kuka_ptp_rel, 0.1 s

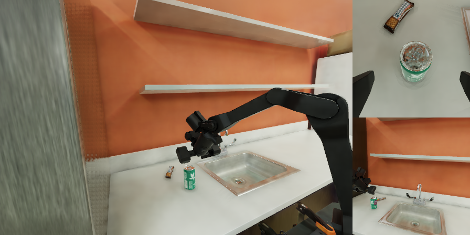R joints 19 105 77 -22 12 13, 470 124 278, 66 1 -75, 2 -100 1, 86. Camera -72 411 554, 92 -36 -14, -37 -93 -4

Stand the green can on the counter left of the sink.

END
